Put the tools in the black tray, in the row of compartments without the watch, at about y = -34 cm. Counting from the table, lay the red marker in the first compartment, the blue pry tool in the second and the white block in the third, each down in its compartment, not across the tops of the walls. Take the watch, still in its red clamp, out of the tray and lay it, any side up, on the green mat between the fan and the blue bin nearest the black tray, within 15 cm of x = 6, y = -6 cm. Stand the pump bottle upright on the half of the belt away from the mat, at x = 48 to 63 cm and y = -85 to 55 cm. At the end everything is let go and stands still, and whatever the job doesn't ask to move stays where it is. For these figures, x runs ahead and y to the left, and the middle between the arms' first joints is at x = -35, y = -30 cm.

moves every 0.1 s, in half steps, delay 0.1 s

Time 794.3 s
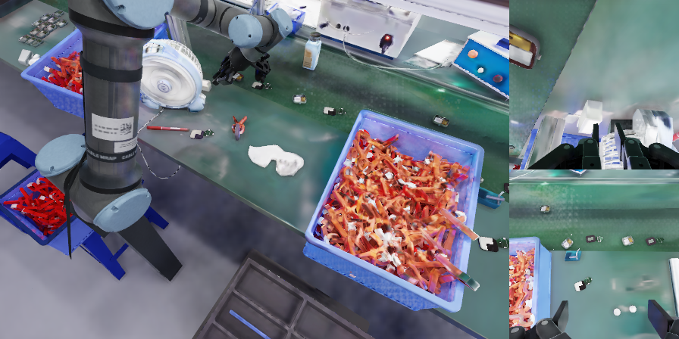C556 R659574285525589539585499447087 L465656453431571513491509401021

L494508525476522522500
L497506514487512513500
L500504507493506507500
L502504503
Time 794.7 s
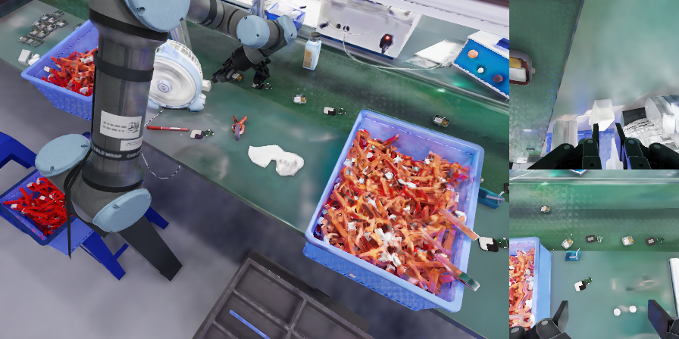C556 R659574285525589539585499447087 L464657456425564513480495402021

L501502502
hold
hold
hold
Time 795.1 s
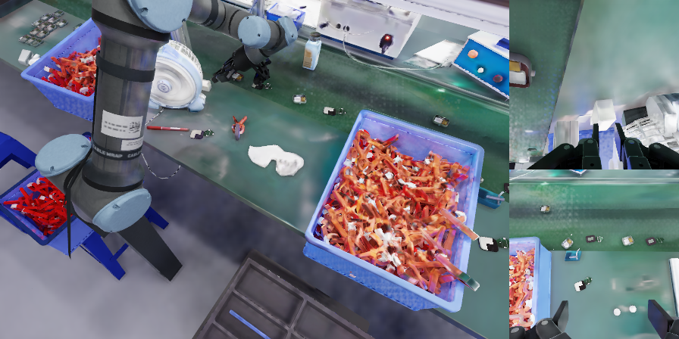C556 R659574285525589539585499447087 L464658457424564513479494403021

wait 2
L493506500502500499516
L487512501502500499516
L480518503500500500516
L476518503500500500516
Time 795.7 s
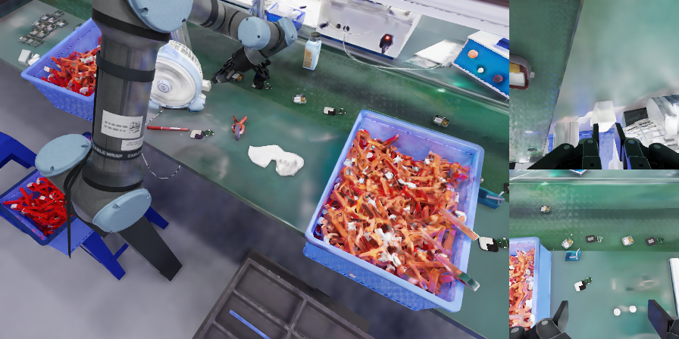C556 R659574285525589539585499447087 L464659457424564513479494402029

L476518503500500500508
L476518503
L479516504
L480514503
